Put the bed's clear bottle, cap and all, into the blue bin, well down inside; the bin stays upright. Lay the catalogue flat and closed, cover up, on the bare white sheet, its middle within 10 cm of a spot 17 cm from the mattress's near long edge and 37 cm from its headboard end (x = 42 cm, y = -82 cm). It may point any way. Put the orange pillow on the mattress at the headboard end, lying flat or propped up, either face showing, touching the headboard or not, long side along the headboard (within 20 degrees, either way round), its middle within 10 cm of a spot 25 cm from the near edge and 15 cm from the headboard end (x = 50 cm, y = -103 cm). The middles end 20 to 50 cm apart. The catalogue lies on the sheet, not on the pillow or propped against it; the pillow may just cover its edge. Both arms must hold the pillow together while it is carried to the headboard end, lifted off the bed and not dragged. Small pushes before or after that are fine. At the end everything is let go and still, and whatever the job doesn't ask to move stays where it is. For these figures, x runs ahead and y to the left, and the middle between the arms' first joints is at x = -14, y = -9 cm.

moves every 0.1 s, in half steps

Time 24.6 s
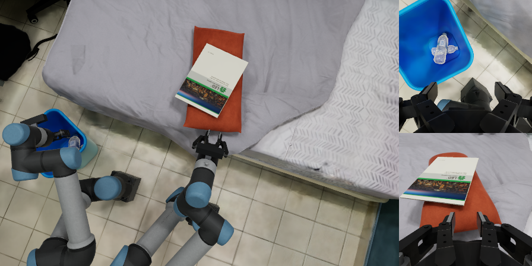C581 R513770290521562576596500473034 L347806290500600506594498534084

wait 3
R501500504499500502500
R506502519494496508500
R510504541489492518500
R518508568479486529500
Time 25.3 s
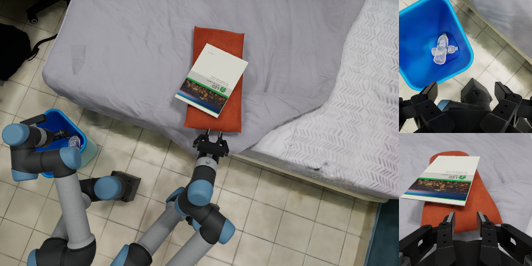C581 R514770292518564575597502474034 L347806290500600507594497534084

R526512595473480541500
R537516618468474555500
R548520640465472567500
R559524658464472577500
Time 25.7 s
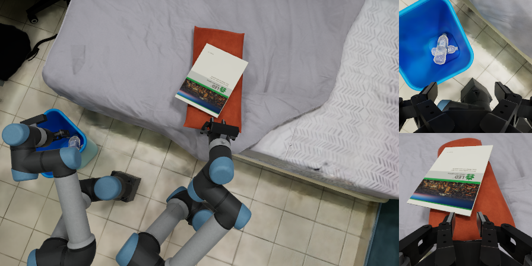C581 R518772305497575567596520483034 L347806290500600506594497534084

R571530671465474587500
R583536682467476593500
R595544687469482599500
R608552689472488602500
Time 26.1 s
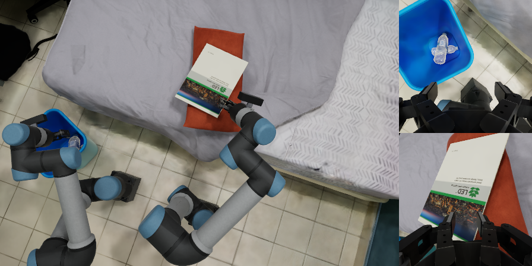C581 R526776326462575553584552487034 L347806290500600506594498534084

R618560686476494601500
R624568680479500598500
R627574669481506591500
R625578653485510582500
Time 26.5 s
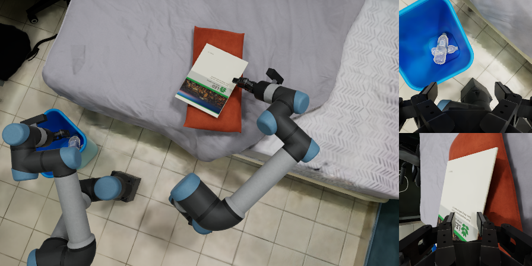C581 R540784347433558546557580482034 L347806290500600506594498534084

R614578633486512571500
R598570606487512556500
R573556578491510540500
R550538550495508526500
